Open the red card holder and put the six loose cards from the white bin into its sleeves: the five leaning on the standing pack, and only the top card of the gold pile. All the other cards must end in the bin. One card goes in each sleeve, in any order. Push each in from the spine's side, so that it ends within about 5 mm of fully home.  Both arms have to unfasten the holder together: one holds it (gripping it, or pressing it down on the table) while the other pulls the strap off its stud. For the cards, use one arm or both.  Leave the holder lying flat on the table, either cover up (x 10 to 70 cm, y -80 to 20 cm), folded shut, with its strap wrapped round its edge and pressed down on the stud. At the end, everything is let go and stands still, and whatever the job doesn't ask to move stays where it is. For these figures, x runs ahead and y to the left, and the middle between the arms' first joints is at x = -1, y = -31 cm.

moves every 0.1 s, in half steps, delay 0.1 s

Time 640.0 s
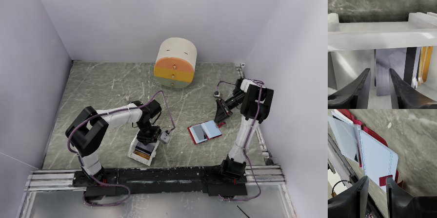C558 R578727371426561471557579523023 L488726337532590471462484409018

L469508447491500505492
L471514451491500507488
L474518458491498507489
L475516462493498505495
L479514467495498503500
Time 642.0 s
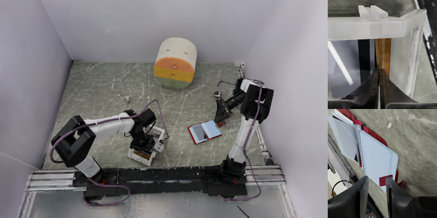C558 R578727371426561471557579523023 L481728325530590467463479410000

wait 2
L496504497
L495506495
L495508495
L496508497
L500506500
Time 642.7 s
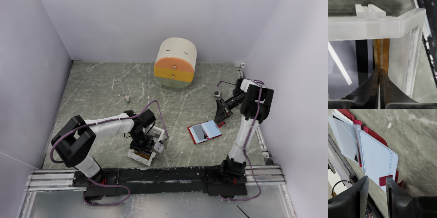C558 R578727371426561471557579523023 L481728324530590467463479410000

hold
hold
hold
hold
L498502500500502500514
L498502500500502500508
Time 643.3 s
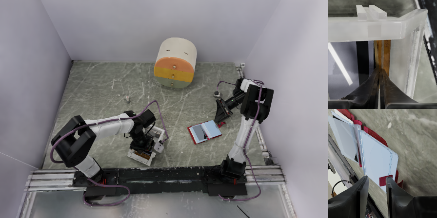C558 R578727371426561471557579523023 L481729325530590467463479410001

L498502500500502500507
hold
hold
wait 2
L500500502500500500505
L500500502500500500505
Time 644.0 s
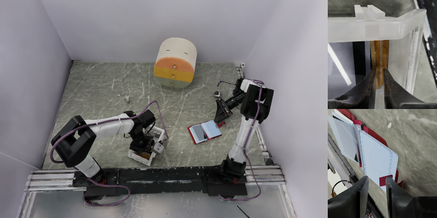C558 R578727371426561471557579523023 L481729324530589467463479410008

hold
hold
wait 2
L500500500500500500507
L500500500500500500507
L500500500500500500505
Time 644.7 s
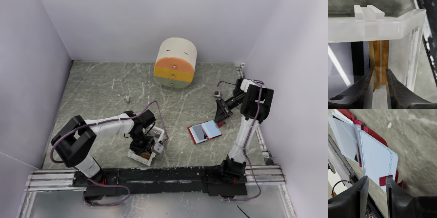C558 R578727371426561471557579523023 L481729324530589467462479410015

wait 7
L500496502
L498492502
L499492504500500500494
L501494506500500500494
L503494508500500500492
L502494512500500500495
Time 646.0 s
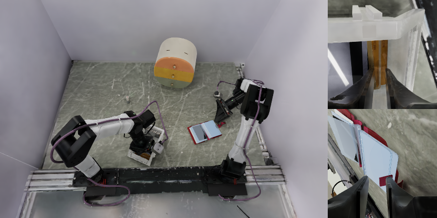C558 R578727371426561471557579523023 L481729324530589466462479410011

L504494515500500500489
L504494517500498500493
L502492512
L502492512
L501492510
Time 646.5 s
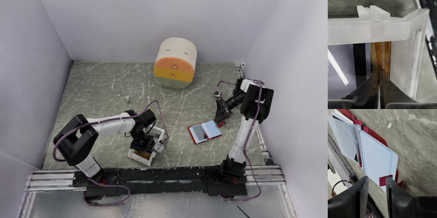C558 R578727371426561471557579523023 L481729325530589466462478410000

L501492510
L501492510
L503492510
L501492508
L501494504
L498496498
L498496498
L498498498
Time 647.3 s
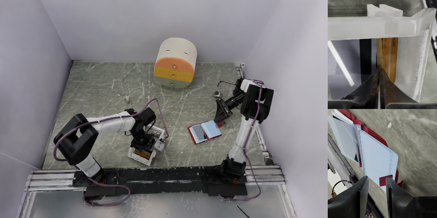C558 R578727371426561471557579523023 L482729327531589467462480410000

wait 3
L500500498
L500502500
L500504500
L500506500
L500506500
L498506498
L498506498
L498506498
L498506498
L498506498
L498504498
L498504498
L498504498
L498504498
L498504498
L498504498
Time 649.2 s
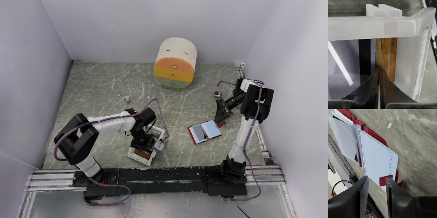C558 R578727371426561471557579523023 L481729327530589466462479410000

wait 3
L498498498
L499494496
L499492496
L499490496
L499490496
L499490496
L499490496
L499490496
L498492498
L500492498
L500492500
L500492500
L500494502
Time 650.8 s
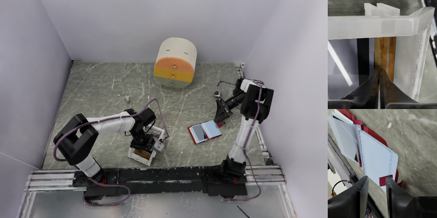C558 R578727371426561471557579523023 L481729326530589467462479410000

hold
hold
hold
L504500503
L504500503
L504500503
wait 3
L502500502500500500514
L502500502500500500507
L502500500500500500506
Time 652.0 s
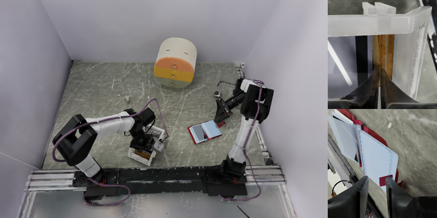C558 R578727371426561471557579523023 L481728326530589467462479410009

L502500500
hold
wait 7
L498500500500500500508
L498500500500500500508
L500500500500500500506
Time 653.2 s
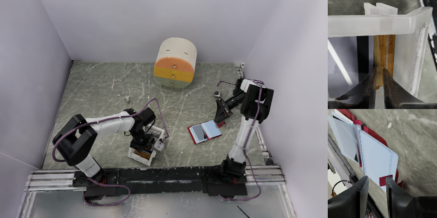C558 R578727371426561471557579523023 L481728326530589467462479410012

hold
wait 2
L500500500500500500505
L500500500500500500505
hold
hold
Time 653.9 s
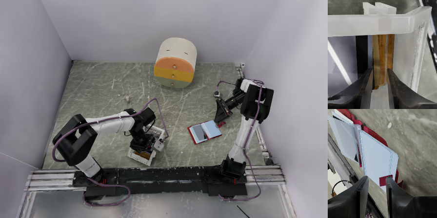C558 R578727371426561471557579523023 L481728326530589467462479410016

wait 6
L500500500500500500507
L500500500500500500507
L500500500500500500505
hold
hold
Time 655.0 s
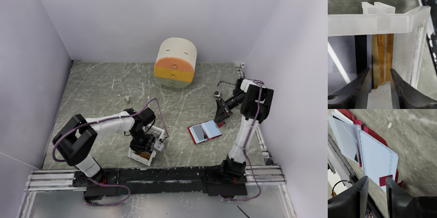C558 R578727371426561471557579523023 L481728326530589466463479410022

hold
L500502502502500500506
L500502502502500500506
L500502502
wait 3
L502502502502500500506
L500502502502500500506
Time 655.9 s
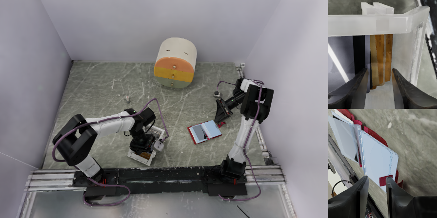C558 R578727371426561471557579523023 L481728326530589466463478410029

L499502504502500500505
L499502504
L499502504
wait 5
L500500502
hold
L500500502500502500484
L500498502500502500484
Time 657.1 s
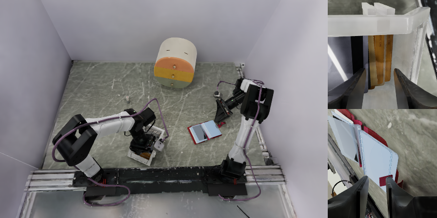C558 R578727371426561471557579523023 L481728326530590467463479409029

L500498498500502500488
L498496488494502501500
L498496488494500501500
L497496490494500501500
L495496489494500501483
L497496490494500499483
